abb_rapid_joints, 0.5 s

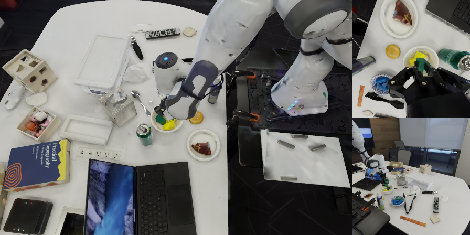R joints 33 36 -18 -132 39 163 37, 479 84 113, -2 1 -100, 83 55 -1, 29. Camera 416 544 994, 4 -45 -89, -100 -8 0
MoveAbsJ [33.2,36.5,-17.8,-132.2,38.5,162.5,36.9], vmax, fine, tool0;
g_MoveTo 28.6;

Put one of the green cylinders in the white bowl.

MoveAbsJ [31.0,40.4,-13.1,-131.6,42.6,168.2,35.8], vmax, fine, tool0;
g_MoveTo 0.4;
